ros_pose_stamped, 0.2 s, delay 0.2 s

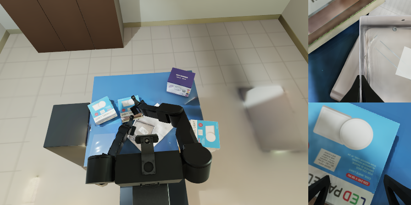R 560 84 60, 49 31 -82, 56 -83 2, 79. L 383 131 47, 40 -18 -90, -41 -91 0, 2. Camera -139 -20 1330, 50 -3 -87, -7 -100 -1
right_pose: {position: {x: 0.5604, y: 0.0836, z: 0.0603}, orientation: {x: -0.910, y: -0.284, z: -0.291, w: 0.078}}
right_gripper: {position: 0.0792}
left_pose: {position: {x: 0.3825, y: 0.1308, z: 0.0467}, orientation: {x: 0.953, y: -0.203, z: 0.219, w: 0.046}}
left_gripper: {position: 0.0022}

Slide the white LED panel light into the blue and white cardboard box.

right_pose: {position: {x: 0.5599, y: 0.0917, z: 0.0420}, orientation: {x: -0.908, y: -0.289, z: -0.294, w: 0.079}}
right_gripper: {position: 0.0801}
left_pose: {position: {x: 0.3678, y: 0.1669, z: 0.0573}, orientation: {x: 0.971, y: -0.035, z: 0.238, w: 0.009}}
left_gripper: {position: 0.0000}
